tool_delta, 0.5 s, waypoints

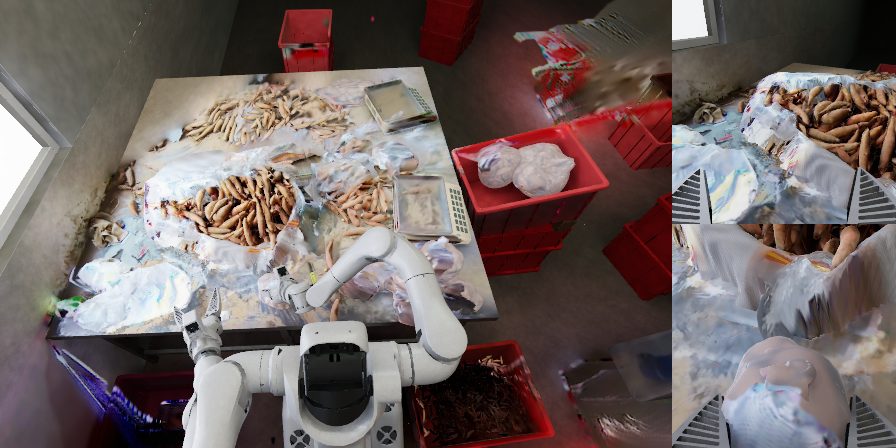R -277 1294 580, -43 78 45, 85 18 49, 102. L -469 1039 425, -44 37 82, 88 0 47, 119. Camera 1364, -2 83 56, 100 3 0

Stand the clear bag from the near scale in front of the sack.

R499499503500500500460 L500500500500500500500
